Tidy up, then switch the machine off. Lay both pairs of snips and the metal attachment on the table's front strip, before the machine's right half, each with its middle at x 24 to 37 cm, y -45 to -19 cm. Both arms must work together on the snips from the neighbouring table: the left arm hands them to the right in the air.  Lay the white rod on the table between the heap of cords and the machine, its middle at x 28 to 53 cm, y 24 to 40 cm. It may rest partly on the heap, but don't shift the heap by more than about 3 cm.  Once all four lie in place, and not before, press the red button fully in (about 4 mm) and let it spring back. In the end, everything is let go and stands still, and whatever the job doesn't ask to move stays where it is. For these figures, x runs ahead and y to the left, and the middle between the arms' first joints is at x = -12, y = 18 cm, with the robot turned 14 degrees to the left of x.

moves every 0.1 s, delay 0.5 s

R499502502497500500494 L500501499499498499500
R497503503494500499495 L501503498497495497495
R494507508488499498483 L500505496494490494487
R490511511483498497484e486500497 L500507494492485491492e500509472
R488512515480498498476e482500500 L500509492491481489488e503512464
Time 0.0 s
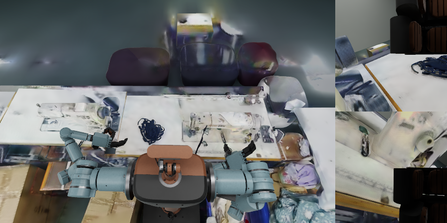C558 R605784356501564577400498503145e596778279 L396782382502536593600502497147e365767316

R488515515476499498479 L498512490489479489489
R487514517476498497476 L498512489488479488488
R487514518477498497480 L498510491488479488489
R488516517478498498475 L499510491489479488486
R488517517479498498479 L499511490489478488490
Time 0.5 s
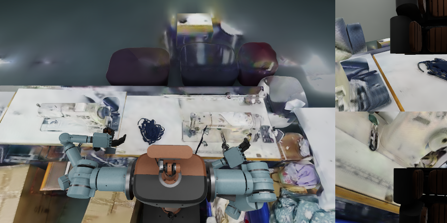C558 R601789361502583556400502501105e592778281 L394784380485549586597492521123e368771308

R492517512486499498495 L498511491489478488487
R495518509493500499500 L498511491489478487490
R498514505496500499500 L498510491488478487487
R499508502 L498510491488478488489
R500504500 L499512492489479489485e525499474
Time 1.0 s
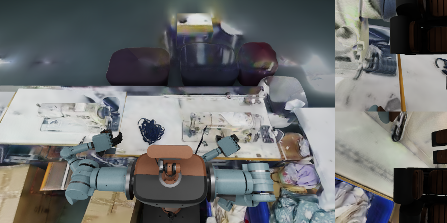C558 R595798371504599513400504495052e585777290 L393790375467572561577483562092e379778294

L499513492490481490490e521497474
L500517494493487493500
L500518500496492496500
L501515502498496497500
L502510502e498498493
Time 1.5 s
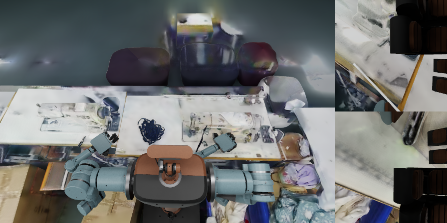C558 R594805374504600506400504495052e583777295 L390795370466590527540488591059e394781283

L502505501e495498493
L502502499
hold
hold
hold
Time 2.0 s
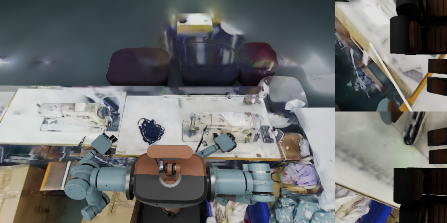C558 R594805374504600505400505494052e582777295 L390802370470594516526492596054e401780277

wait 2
R503506503 L500505502501496498494
R506512506 L501510504503493495494
R507516507 L502516505506489492490
R506518507500501499500 L502521507507486491494
R505513504 L503519505504491493500
R500500500 L500500500500500500500
R500500500 L500500500500500500500
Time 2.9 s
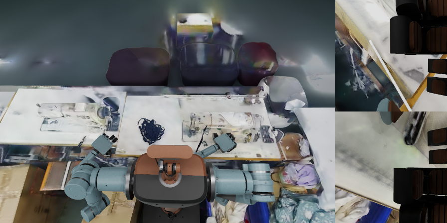C558 R595807375504600506400504494052e583777295 L390805370472595516522490597049e403780276

R499497499 L500505501
L501502500
hold
hold
R502501500501502501495 L500502501
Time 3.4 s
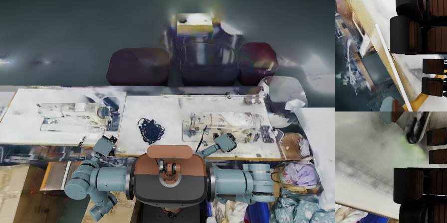C558 R597811376505600506400505496051e583777297 L390810372476595520509481598039e412779277

R504502501503504501495 L501504502
R506503502504506501489 L501504502501499499500
R508505502504507502492 L500504501
R505506502502505501500 L501503505
R502506501 L501501510
R500506500501500498484 L500500512500500500493
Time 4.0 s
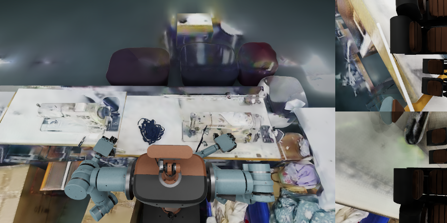C558 R597811377504600508400505498049e582776298 L391813372477595519508482598039e413779277

R500507500502500495484 L500501512500500500493
R500504500501500496486 L500504506499500500488
R499503500499500499490 L500506501498500500491
R500502499 L500506500500500500486
R500499499 L500506500502500500488
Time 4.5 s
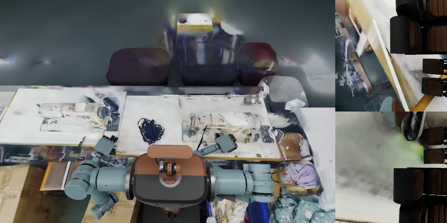C558 R600813377505599513400505506032e580775301 L391814375478595520507481598037e413780280

R500498500 L500504500
R500496500
R500491498
R500486497
R500487498e509501501 L500498500
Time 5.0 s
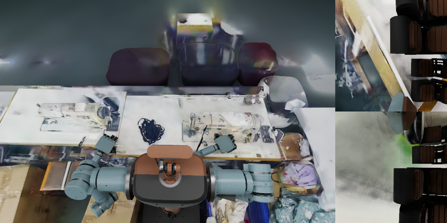C558 R600814377508599514400508506015e579775301 L391816378478595521507480598006e412780282

R500488498e508501502 L500496500
R501493499 L500496500
L500496500
L500491500
L500487500
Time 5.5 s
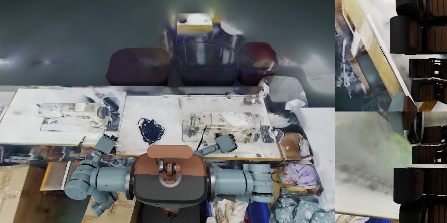C558 R600809376508599512400507506015e580775300 L391816378478595521507480598007e412780282

L500487500
L500488500
L499493500
hold
hold
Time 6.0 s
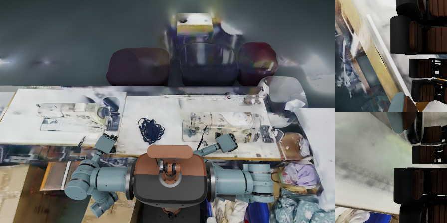C558 R600807376508599513400507506015e582776301 L391812378479596521507480598007e412780281

hold
R504499494500497499500 L502494500500501500500
R508499487500495499500 L504487501500503500500
R522498475501489500500 L513479504499505501500
R534498465500482500500 L521473506499507501500
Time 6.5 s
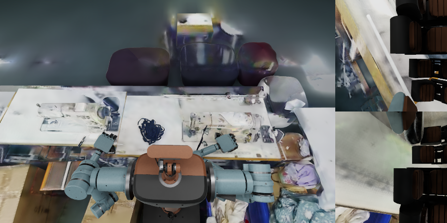C558 R600807376508599513400507506015e585776297 L391809378478595521507480598007e412780281

R552501465500478499500 L537480510499509502500
R566502471500476499500 L551489514499511502500
R560507476499480498500 L560494516499511501500
R550512482499484497500 L562498517499510501500
R528514490498492497500 L562498517498511500500
R510514496498498498500 L564498518498511500500
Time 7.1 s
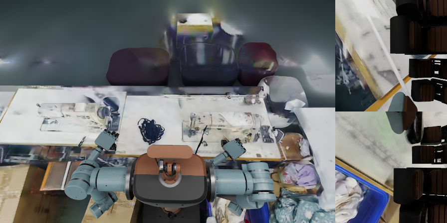C558 R613807363504599517402508479015e606775279 L401800379479596520517484597007e413780282

R499511500 L562498518499510501500
R500506500 L564498517499511501500
R500501500500500500516 L564497517499511500500
R500498500500500500516 L564497517499511500500
R500495500500500500519 L562498517499510501500
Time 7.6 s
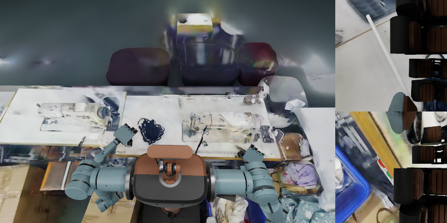C558 R633812355502599516410509458015e635761263 L435799387482596521537488592007e423777288

R500494500500500500515 L562497517498510500500
R499493500500500500507 L563498517498511500500
R498491499 L562499518499511501500e504489533
R490487499500499500500 L551508515499510501500e497491533
R482483500499497499500 L538519513499509501500
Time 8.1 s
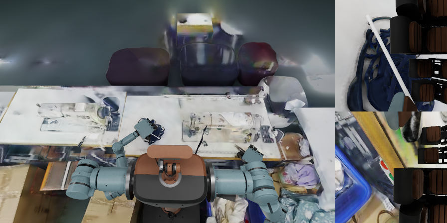C558 R633813355502599516410509457033e634762263 L469799395484596521555491583007e433773299

R461486507497495499500 L524524510499507500500
R443490513496493499500 L514528507499505500500
R434492516496492500506 L507522504
R430493517496492499506 L503515501
R428493518496492499506 L500509500
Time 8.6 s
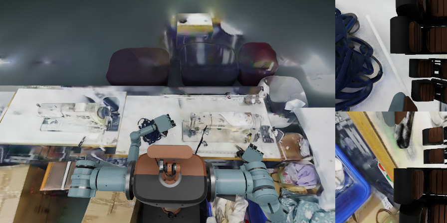C558 R629807355504599515411510456038e632763263 L498804402486597521570494571007e437767314

R430493517496492499500 L500504500e493502504
R429493518496491499505 L500501500499501500513e493502502
R429494518495491499500 L499498500500501500513
R446500515496494499500 L499494501500500500517
R464507513498496500500 L500494500500500500513
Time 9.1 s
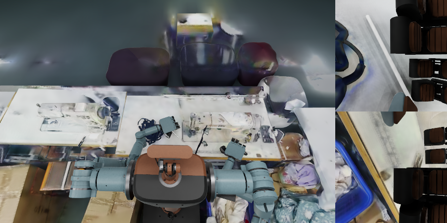C558 R595803363507600505419509442044e617772271 L502814404487597521573495568007e436764323

R481508508 L500496501501500500505
R494508503
R499504501
hold
hold
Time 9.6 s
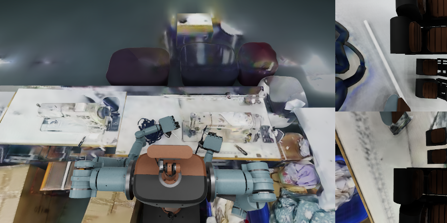C558 R565803372509600498427506431048e598778282 L502812405488597521573495568028e435764323

hold
R501504501499499495495 L500497499
R502507502497498489495 L500493498
R504511505496497483483 L499481497500497500500
R505514508495496479486 L497471497500495500500
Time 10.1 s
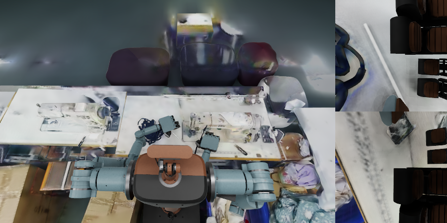C558 R564805373509600498428506431048e595778284 L502812405488597521573495568028e435765323

R504515509497497485500 L477472495501488499500
R502513509499499494500 L457476493501481497500
R502510504499500496500 L443490487501479497505e488519448
R501505501 L437500483501479497505e484516449
R501505501502500498489 L436501481501480498505
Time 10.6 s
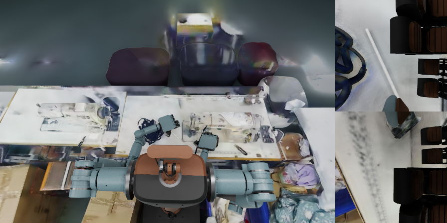C558 R566809375533594493434518427028e594778287 L501804403487597519570495571028e435767316

R500505500504500497490 L435502481501480498500
R500505500504500496489 L435503482500479497500
R500505500505500496492 L434503482500479496500
R500505499506500496495 L435502482500479497505
R500505499506499495500 L435502481500479497505
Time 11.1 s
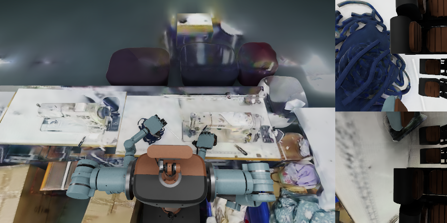C558 R566813378539592494435523427023e592778291 L472797398486598517539490592033e432773293

R500504499503499496500 L435502482500479497505
R500505499 L435502482500479497500
R500503499 L436501483500479497500
R501501499 L436502483500479496500e501497492
R501494493 L437501483501480497505e499500495
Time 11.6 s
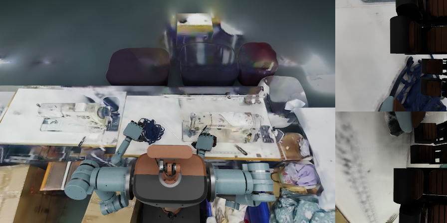C558 R566813378545589505437535431002e590778292 L436798390486598513499487599038e431771275

R500487487 L436501482501480497505
R500488488 L435500483501479496500
R500489491 L434500484500479497500
R500493495 L434500484500479497505
R500498499 L434499484501479497505
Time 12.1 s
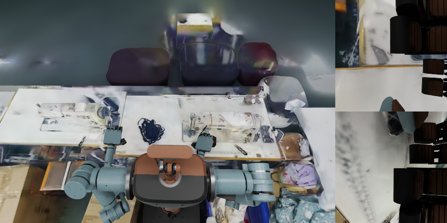C558 R566812377547588504438536430002e590778292 L400798383487599508460487591042e433769269

L436499484501479498500
L435499484501479498500
L444504494501481497505e484512526
L450508503501483498500e489510539
L464512511502487498500
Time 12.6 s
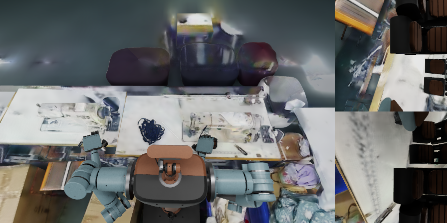C558 R566809373548588503439536430002e592778288 L364798374491600504427491567047e432772275

L476515514501490498500
L489512510501494498500
L496508505
L499504502e499500501
hold
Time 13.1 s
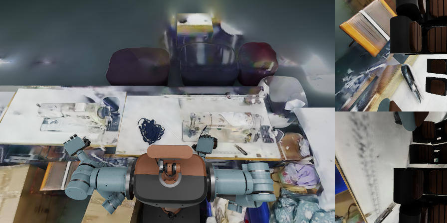C558 R566809373548588503439536430002e592778288 L334801372493600502408493539051e428776290

hold
hold
hold
R498500499500500503506 L497505501
R497499499499501506506 L495508502
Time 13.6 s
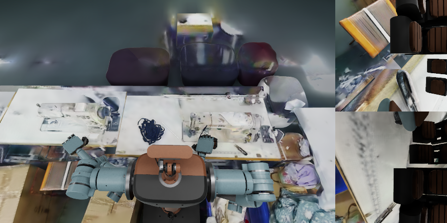C558 R566809373548588503439536430002e592778288 L331806376495600503406495534051e429776302

R495497499498501512523 L491513503501499500500
R493495498497500518521 L489516505
R493494497496500520528 L492514504
R493495498496501520520 L495511503
R494496499498501514515 L498508502
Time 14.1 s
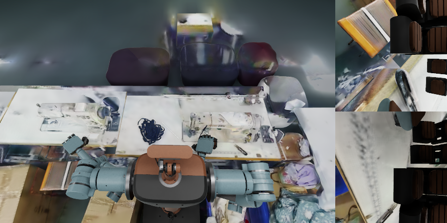C558 R565808372544590503437533430007e593778288 L331807376495600503406494534051e428776303

R497498499499500508508 L499504501e497502496
R499500499499500503500 L499503500502499502485e499501499
L500504500503500505485
L501506500504500506485
L500505500504500507489
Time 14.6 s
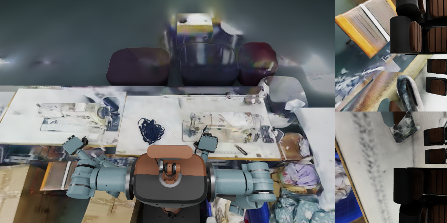C558 R561805372512599499430508429047e595778284 L327814378494600504406493533051e426776309

L500504499502499504486
L500502500501500502491
hold
hold
L500498499
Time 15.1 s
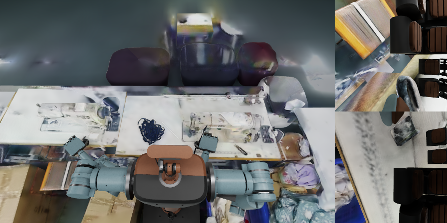C558 R561805372509600498430505429049e595778284 L327815378485598510407482533023e425776310

L500496499
L500490500
L500486500
L500486500
L500488500
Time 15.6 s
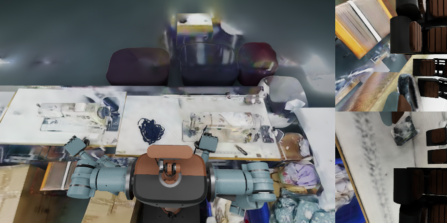C558 R561805372509600498430505429049e595778284 L326815378483598511407480532019e425775311

L500494500
hold
hold
hold
R502503501499501495494 L506495499499502501500
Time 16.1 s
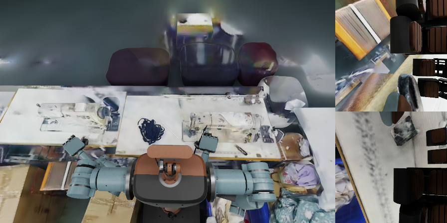C558 R561805372509600498430505429049e595778284 L326810378483598511407481532019e427775310

R504507503498502489494 L512491498498505502500
R505511505496503483483 L525483495496512503500
R506514506495504479486 L536475493494518505500
R504514508496503486500 L544473492492525509500
R503513509498501492500 L549473494491529510500
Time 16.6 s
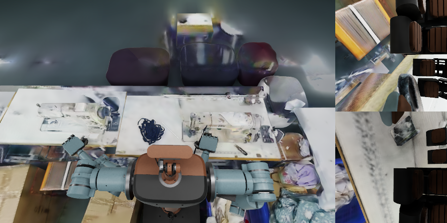C558 R561806371512599497429507429049e594778285 L327808378483598510408481533019e427776305

R502509505499500496500 L548477494491531512500
R501506502 L550479497492533513500
R501505500502500499490 L550479497494533514500
R500508498504500497490 L548479498496532514500
R501505499504500495489 L548479499498532514500
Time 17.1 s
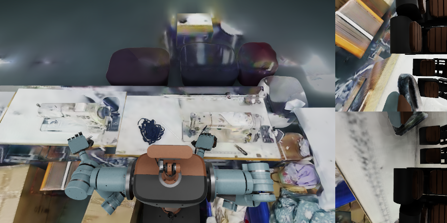C558 R565812375537592489429521433027e587777290 L348795375477597509429477567019e421776280

R500506499504500496493 L549479499500532514500
R500506499505500495496 L549479499501532513500
R500506498506500494495 L549478499502533514500
R500505498503500496500 L550479498505533514500
R500506499500500499505 L549480497506532512500e463500530
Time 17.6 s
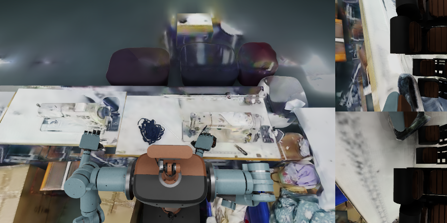C558 R565813376541591495430528434013e585777292 L375784374461590521489473595019e395771258

R500505499 L551482495507533511500e467501537
R500502499 L550484495509532511500
R500500499 L551487492510532509500
R500499499 L552488490512533508500
R501493494 L552488489512533506500
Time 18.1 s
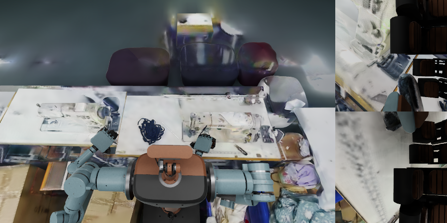C558 R565813376545589502431536437001e583776293 L402773371463578551552472581019e370767264

R501487488 L552488489512533505500
R500487489 L552488489513533503500e509501563
R500488492 L552488490514532502500e523503564
R500494495 L553487490514532499500
L553487490513533497500
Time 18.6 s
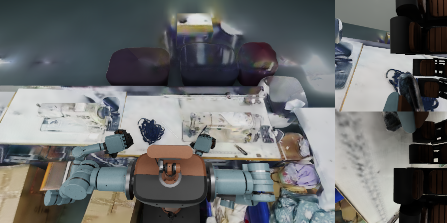C558 R565812375547588500432536437001e583777293 L431766365494559580592472527019e360767289

L553487490512532496500
L554486489513532495500
L547488491511528496500
L543490491510526496500
L530493494507518497500
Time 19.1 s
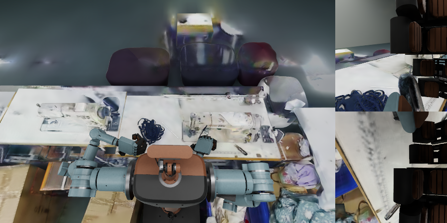C558 R565808371547588499432536436002e585777289 L458761357545539580589474462019e371765320

L518495496504510499500
L508497498502505500500
L502499500
hold
hold
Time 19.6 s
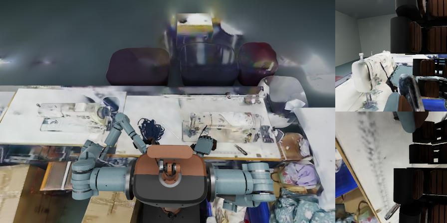C558 R565808371547588499432536436002e585777289 L481756352582519554557479421019e395759342

hold
R499500500499500502507
R497499500499501505507
R494497500499502513523
R491497500499503519520
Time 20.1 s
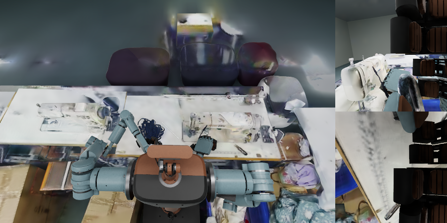C558 R565808371547588499432536436002e585777289 L483755352584519551554481418019e400757345

R491497500499503519527
R491496500498503520520
R494497499499502514515
R496498499499501509508
R498499500499500504500
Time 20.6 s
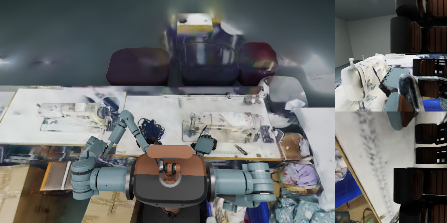C558 R563807371531595498425524438024e585777288 L483755352584519551554481418019e400757345

hold
hold
hold
R502504500498501494493
R505507500496501488493
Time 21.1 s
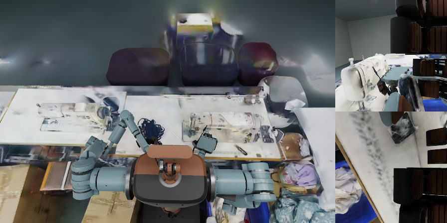C558 R560805371510599497420506440049e585777286 L483755352584519551554481418019e400757345

R506510502494500484481
R508514503492500480485
R504513505495500488500
R499510507499500497500
R498507505
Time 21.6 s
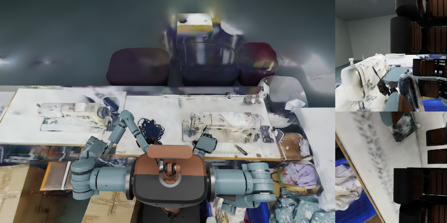C558 R561807371518598493420511440044e584777288 L483755352584519551554481418019e400757345

R499504503
R500502502
hold
hold
hold
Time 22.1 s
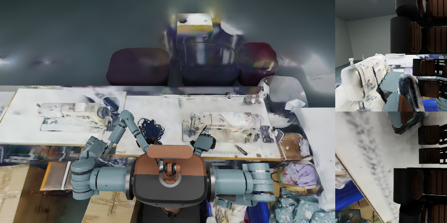C558 R563813374535593487423521440024e580776292 L483755352584519551554481418019e400757345

R500502500501500498494
R500503500503500497494
R500503499503500497500
R500503499503500496500
R500502500502500497500
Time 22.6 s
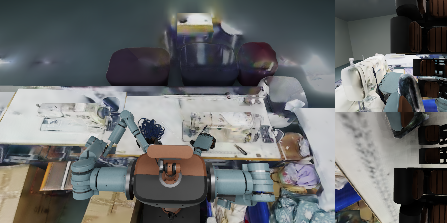C558 R563813374535593487423521440024e579776293 L483755352584519551554481418019e400757345

R500503500502500497494
R498504499504499496493
R500501499504500495500
R501502499502500497500
R500502500
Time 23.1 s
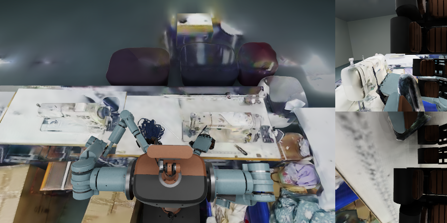C558 R563813374540591492424528442019e577775294 L483755352584519551554481418019e400757345

R498504498
hold
hold
hold
hold
